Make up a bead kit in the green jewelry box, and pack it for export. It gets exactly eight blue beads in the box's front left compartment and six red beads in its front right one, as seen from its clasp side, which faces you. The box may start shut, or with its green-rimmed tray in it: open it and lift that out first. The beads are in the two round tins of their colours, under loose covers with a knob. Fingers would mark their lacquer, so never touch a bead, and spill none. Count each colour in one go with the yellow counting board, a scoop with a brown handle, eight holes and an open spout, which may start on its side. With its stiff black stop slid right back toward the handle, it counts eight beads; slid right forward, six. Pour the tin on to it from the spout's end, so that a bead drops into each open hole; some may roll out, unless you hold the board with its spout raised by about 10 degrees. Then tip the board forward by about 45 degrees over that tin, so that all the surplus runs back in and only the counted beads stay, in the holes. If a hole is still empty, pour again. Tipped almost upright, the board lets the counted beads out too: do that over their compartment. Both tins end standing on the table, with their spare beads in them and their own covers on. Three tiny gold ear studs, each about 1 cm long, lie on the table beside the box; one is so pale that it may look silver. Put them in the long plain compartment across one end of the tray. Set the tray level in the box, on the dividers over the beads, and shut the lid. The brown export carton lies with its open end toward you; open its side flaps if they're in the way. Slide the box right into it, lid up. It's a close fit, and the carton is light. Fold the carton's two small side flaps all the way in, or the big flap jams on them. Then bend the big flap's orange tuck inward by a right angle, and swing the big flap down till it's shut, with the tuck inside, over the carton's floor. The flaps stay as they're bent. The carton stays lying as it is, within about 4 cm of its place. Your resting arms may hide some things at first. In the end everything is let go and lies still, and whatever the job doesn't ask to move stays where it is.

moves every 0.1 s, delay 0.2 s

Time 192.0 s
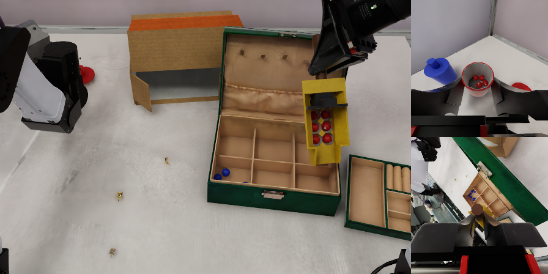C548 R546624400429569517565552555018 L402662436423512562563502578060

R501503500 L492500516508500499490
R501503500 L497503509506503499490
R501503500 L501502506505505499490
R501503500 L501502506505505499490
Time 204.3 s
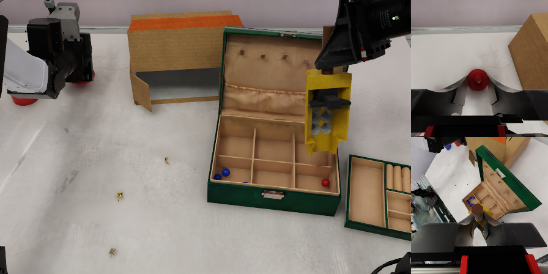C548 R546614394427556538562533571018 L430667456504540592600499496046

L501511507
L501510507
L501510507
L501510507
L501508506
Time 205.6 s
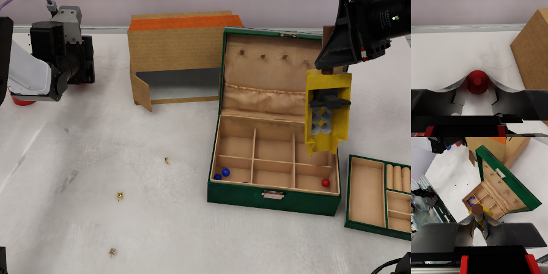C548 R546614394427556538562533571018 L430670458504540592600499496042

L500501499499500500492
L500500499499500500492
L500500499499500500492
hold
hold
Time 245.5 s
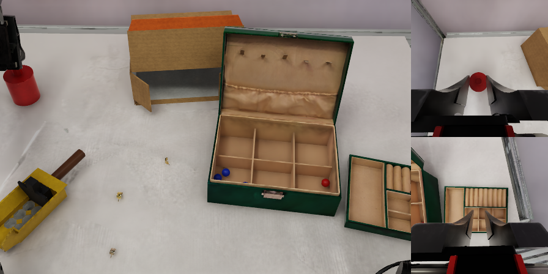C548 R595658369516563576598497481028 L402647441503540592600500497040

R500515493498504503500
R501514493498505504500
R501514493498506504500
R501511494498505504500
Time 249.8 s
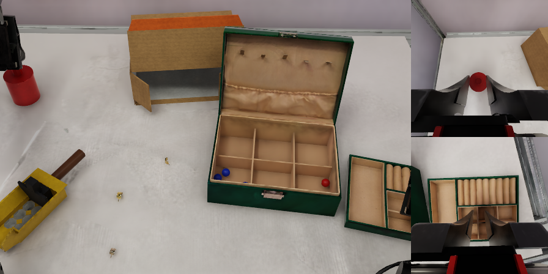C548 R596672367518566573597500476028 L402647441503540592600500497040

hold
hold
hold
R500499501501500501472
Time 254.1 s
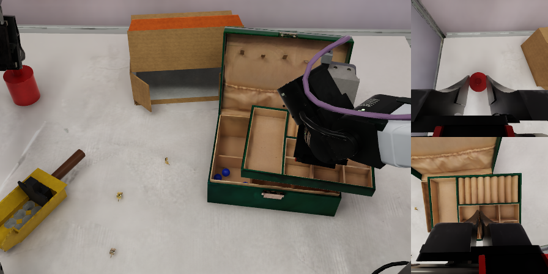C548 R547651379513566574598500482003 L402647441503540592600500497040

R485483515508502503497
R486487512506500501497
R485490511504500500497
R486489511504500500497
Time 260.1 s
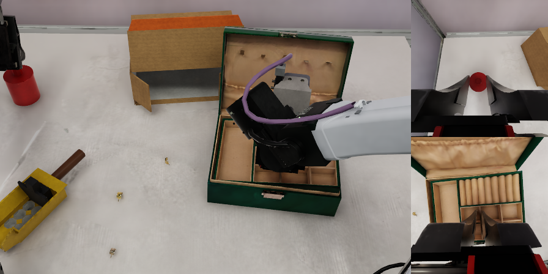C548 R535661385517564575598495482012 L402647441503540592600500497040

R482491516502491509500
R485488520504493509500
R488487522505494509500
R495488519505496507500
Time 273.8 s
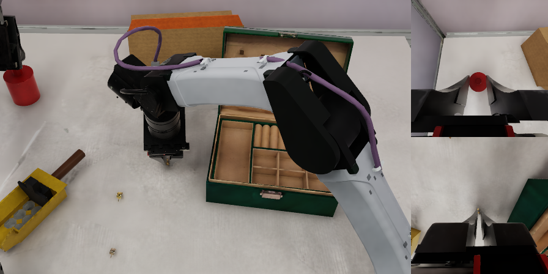C548 R483674392497590542600501506007 L402647441503540592600500497040

R497499503
R497499503
R501495501500500499493
R505490497499500497493
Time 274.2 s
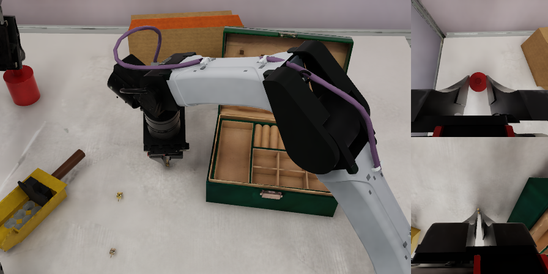C548 R483674392497591541600500507007 L402647441503540592600500497040

R507482496499500497493
R507474497
R505466501501502500493
R504458506503504502493
R514447505505507503493
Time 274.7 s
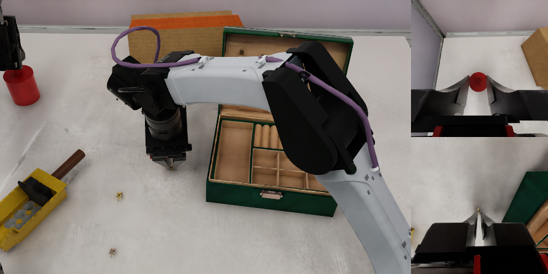C548 R486674389502593537600495507007 L402647441503540592600500497040

R528439502506509502493
R542430499507511503493
R536436501508509504493
R543435504509511505493
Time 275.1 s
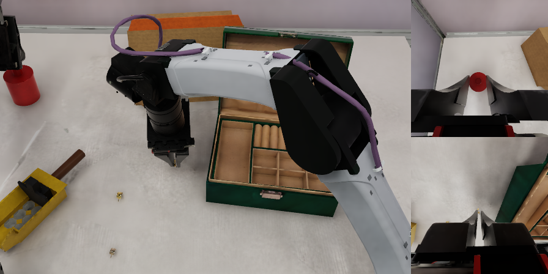C548 R489666386505594535600494504007 L402647441503540592600500497040

R544450510512513508493
R550462511514515510493
R550479509513514509493
R541488512514511510493
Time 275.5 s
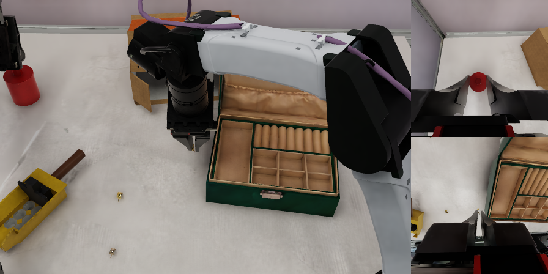C548 R499654384504593536600497497007 L402647441503540592600500497040

R524491515513508508493
R511500515511504505493
R501503516510501504493
R499500515510501504493
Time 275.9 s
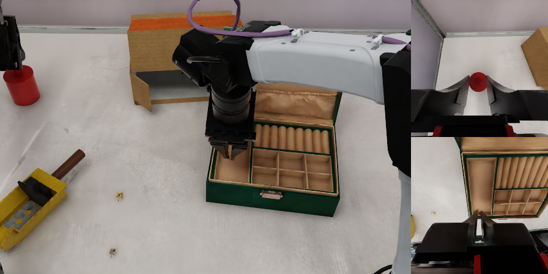C548 R512655381505593537599499488007 L402647441503540592600500497040

R501503514509501503493
R500503514509501503493
R501501515508501503493
R502502514508501502493
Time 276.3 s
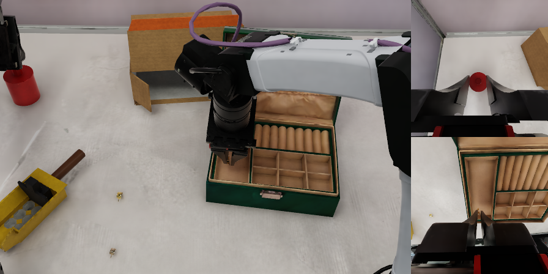C548 R512659381504592538599501488007 L402647441503540592600500497040

R501502514508501502493
R502504513507501501493
R503503512507501501493
R503501512507501501493
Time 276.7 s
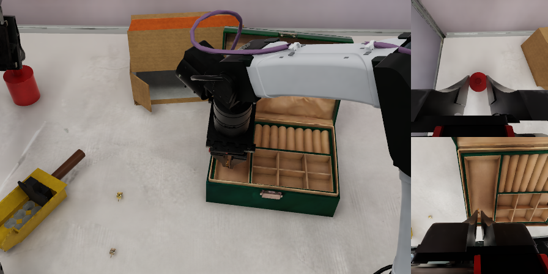C548 R512662381503592539599502488007 L402647441503540592600500497040

R504499511507501501493
R506495510506501500493
R508493508505501499493
R507492508505501499493
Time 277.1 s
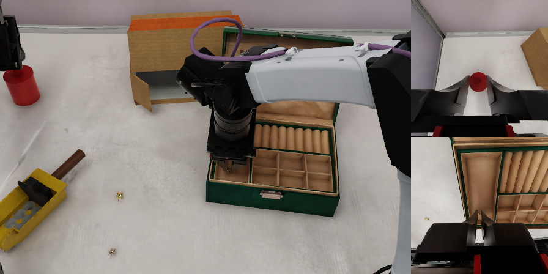C548 R512664381504592538599501488007 L402647441503540592600500497040

R507492508505501499493
R507492508505501499493
R507492509505501499493
R506492509505501499493
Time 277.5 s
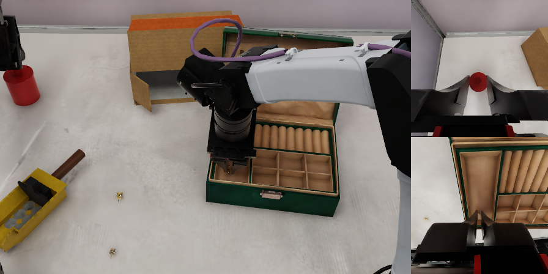C548 R513665380504592538599501488007 L402647441503540592600500497040

R506492509505501499494
R505493508505501500493
R504493507504500500514
R503493505503500501513
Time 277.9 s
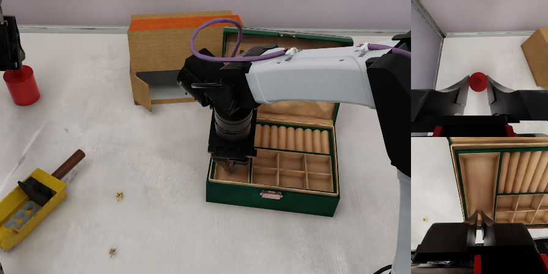C548 R513664381505592539599500488007 L402647441503540592600500497040

R500494504503500502512
R498496503
R497499501
R498501500
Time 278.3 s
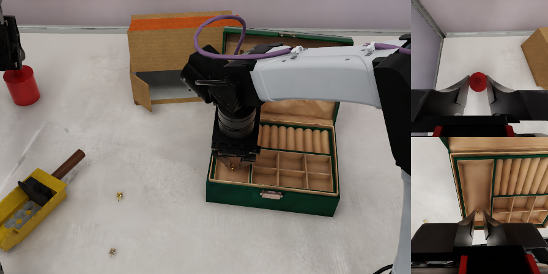C548 R515662382505591542599500488019 L402647441503540592600500497040

R499502500
R499502499
R499502499
R499502499
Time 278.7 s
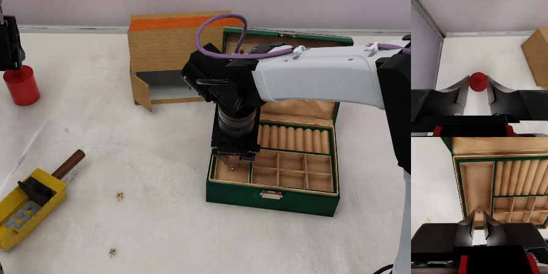C548 R514662383504590543599501488019 L402647441503540592600500497040

R500502499
R500502499
R500502499
R500502499
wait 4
R503496495498500498500
R507491491496500496500
R508482491496500496500
R507472492496500497500
R502463497
R499458500
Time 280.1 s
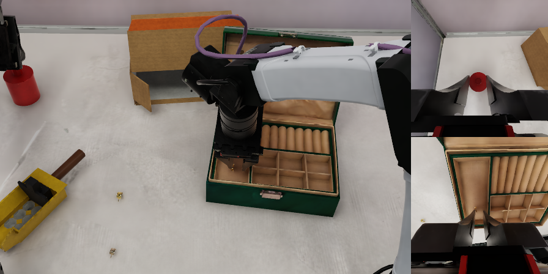C548 R516662381508591540599497488019 L402647441503540592600500497040

R498465500501501502500
R497472499
R492481499502502502500
R485486500503503501500
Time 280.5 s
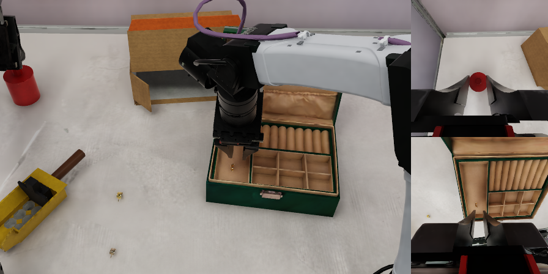C548 R516655381508592539599496488019 L402647441503540592600500497040

R471490497504502501506
R460496494503500500506
R453503489502498499509
R453506488500498498505
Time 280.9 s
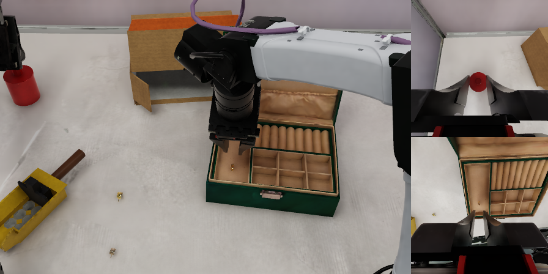C548 R510652381506591541599499487024 L402647441503540592600500497040

R467502492
R468500494501500498505
R467500493501500498505
R471498493
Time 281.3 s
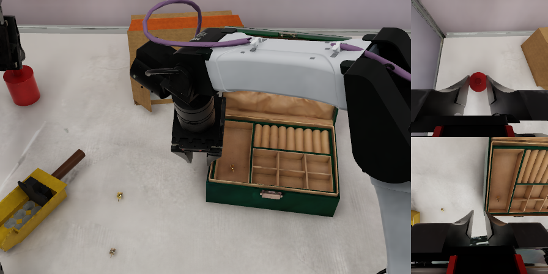C548 R498656378505591541600498492029 L402647441503540592600500497040

R466501490501498498505
R466503488501498498505
R472500492
R468502490501499498500
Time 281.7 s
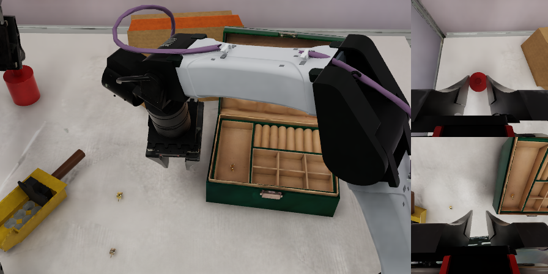C548 R488657376504591541600498494035 L402647441503540592600500497040

R467503488500498497500
R473500491
R470503490501498498500
R471503489501498498500
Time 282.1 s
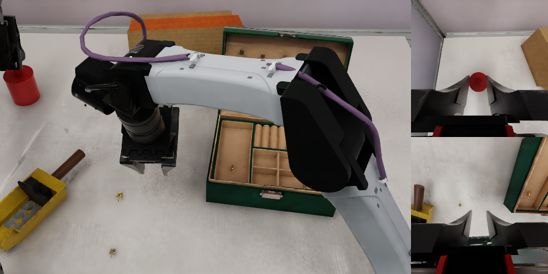C548 R475659375501591541600499498037 L402647441503540592600500497040

R470501492501499500500
R472506495502499502500
R481510496502499502500
R485511499503500502500
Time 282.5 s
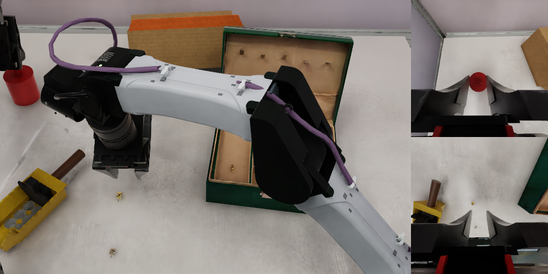C548 R466661373499591541600500501037 L402647441503540592600500497040

R483510501503500504500
R482510501503499504500
R484509500503499504500
R491509498502499501500
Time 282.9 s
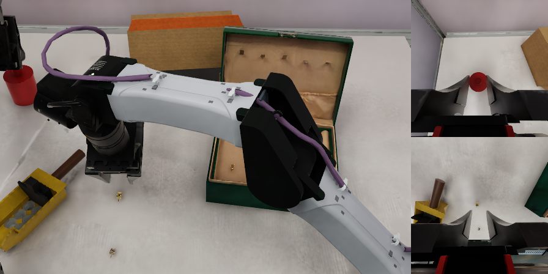C548 R463663373497591542600502502037 L402647441503540592600500497040

R497509495501499499500
R502509494500499497500
R505510493499499496500
R504507493499499496500
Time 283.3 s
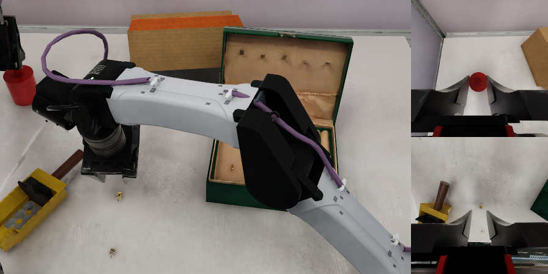C548 R462665374496590543600504502037 L402647441503540592600500497040

R502504494
R501503495
R502503495
R501503495
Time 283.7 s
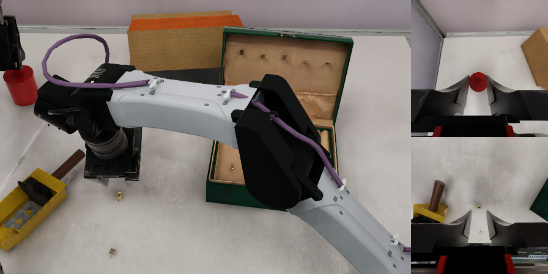C548 R462666374497591542600503502037 L402647441503540592600500497040

R501503495
R501503495
R501502495
R500500497
R499497500
R499496502
R499496503
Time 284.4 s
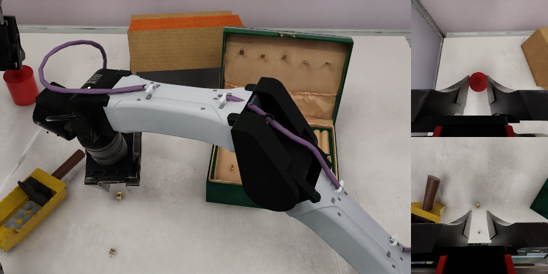C548 R463668372499591541600500503037 L402647441503540592600500497040

R499496503
R499497503
R500498502
R500499502
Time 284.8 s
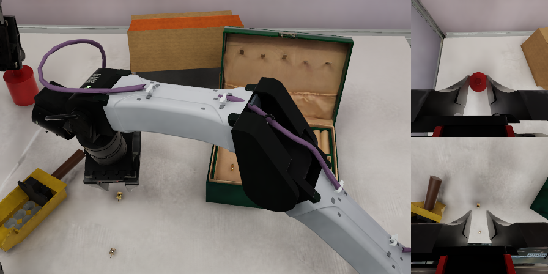C548 R463667372498591542600500503037 L402647441503540592600500497040

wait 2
R496502502501500502500
R491504503502501504500
R491509502502501504500
R492513502502501504500
R496515500501500502500
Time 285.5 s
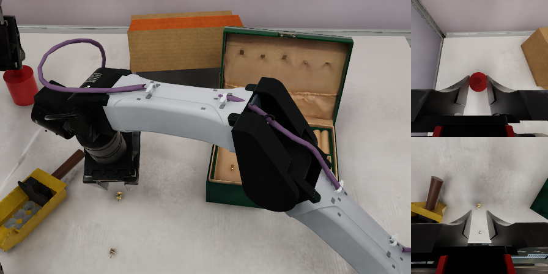C548 R462667372498590543600501503037 L402647441503540592600500497040

R500515498500500500500
R502508497499500499500
R504505496499500498500
R501506498499500500500
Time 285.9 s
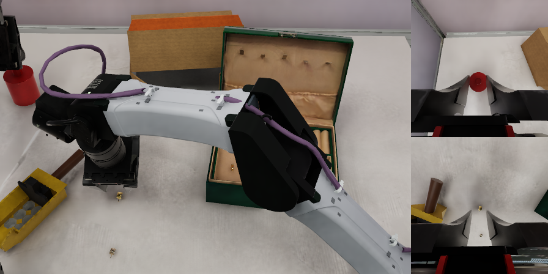C548 R461670373497590543600502503037 L402647441503540592600500497040

R497508499500500501500
R497511499
R496514500
R498516499
R500519498
R504519496499500498500
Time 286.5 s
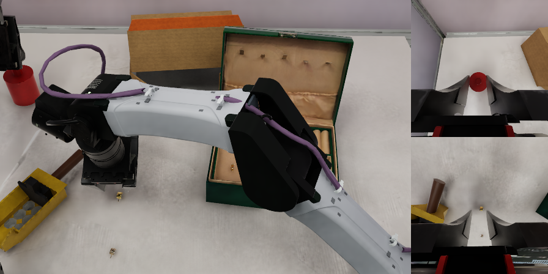C548 R460670373495590544600504503037 L402647441503540592600500497040

R507516495498500497500
R506512495498500497500
R505511496
R505510496
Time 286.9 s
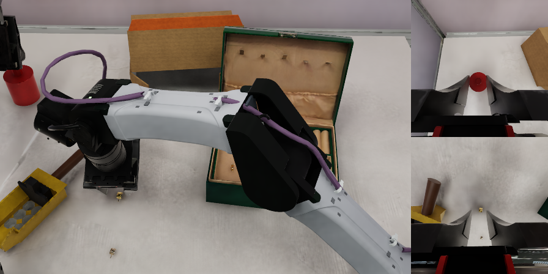C548 R461672373496590543600503503037 L402647441503540592600500497040

R505510496
R505511496
R505510496
R504510496
R503507497
R500505498
R499503499
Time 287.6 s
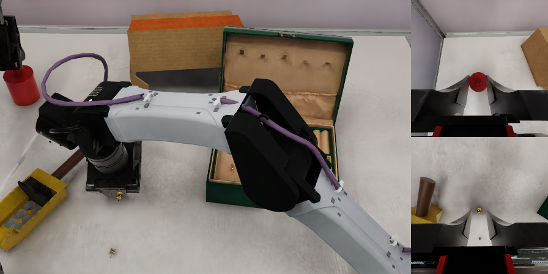C548 R463674372498590543600501503037 L402647441503540592600500497040

R498501499
R498500499
R498500499
R498500499
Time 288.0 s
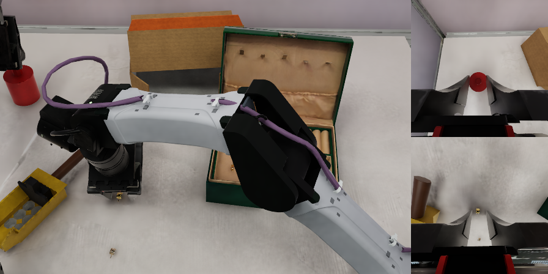C548 R463674372499591542600500503037 L402647441503540592600500497040

R498500499
R498500499
R498500499
R498500499
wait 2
R498500499500500501463
R498500500500500501463
R500500499500500501475
R500500500500500501494
R500500499500500500494
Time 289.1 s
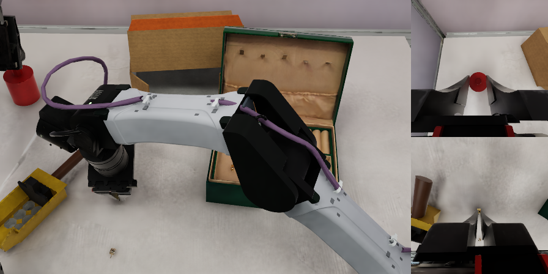C548 R462674372498590543600500503007 L402647441503540592600500497040

R500500500500500500494
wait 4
R505496497499500498494
R510492495498500496494
R511485495498500496494
R511478495497500495494
R510469496498499496494
R506461499498497498494
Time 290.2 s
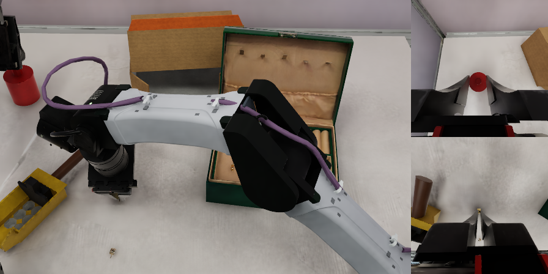C548 R463674372499591542600499503006 L402647441503540592600500497040

R503460506500495504494
R503460512501494509494
R517459515501493508494
R527452519502494509494
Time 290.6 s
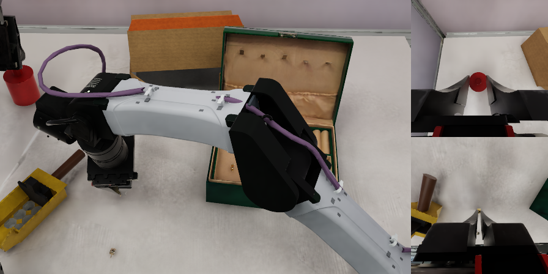C548 R464670371500591541600497506006 L402647441503540592600500497040

R529449524504495509494
R532452525504495508494
R533458523504494507494
R537465520503493505494
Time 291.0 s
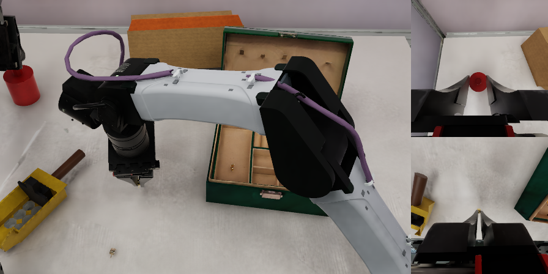C548 R474662374495591540600501510006 L402647441503540592600500497040

R526471516503495504494
R527470518503495505494
R528471519504495505494
R538473518503494504494
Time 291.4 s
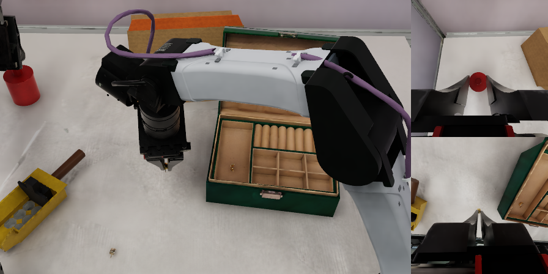C548 R484658378494591540599501513006 L402647441503540592600500497040

R530473518504495505494
R529473519505495506494
R530476519505495505494
R538480519504495504494
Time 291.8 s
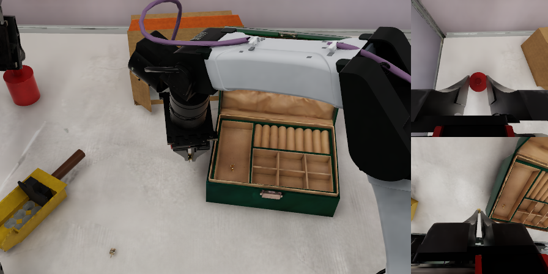C548 R496655382492591540599501515006 L402647441503540592600500497040

R530480519504496504494
R529483519505497505494
R527487517505498505494
R521490513504498504494
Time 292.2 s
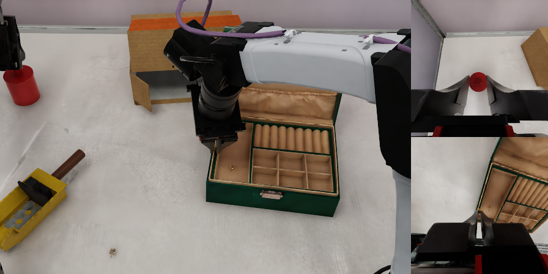C548 R506655385492591540599501516006 L402647441503540592600500497040

R515496514504501503494
R504500513505503503494
R500499510505503503494
R500502509505502502494
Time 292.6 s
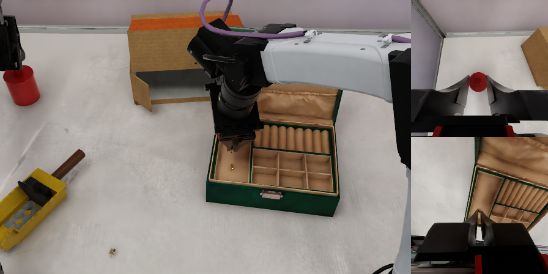C548 R513657387492591540599501516006 L402647441503540592600500497040

R499503510505502502494
R499502510505502502494
R501502509504502502494
R501502510504503501494
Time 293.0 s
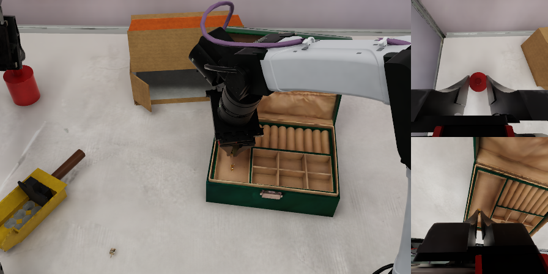C548 R513661386492591541599502516006 L402647441503540592600500497040

R501503509503502501494
R501501509503502501494
R502501508503502500495
R502501506
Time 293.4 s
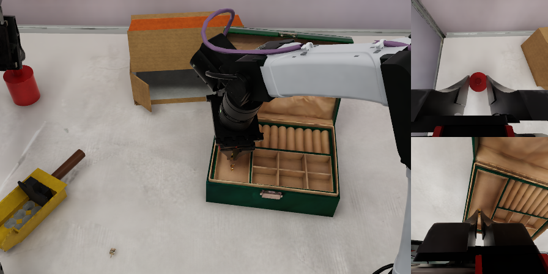C548 R513663386491590542599502516006 L402647441503540592600500497040

R504499504501502499494
R507497503500502498495
R506496504500503498495
R505496504
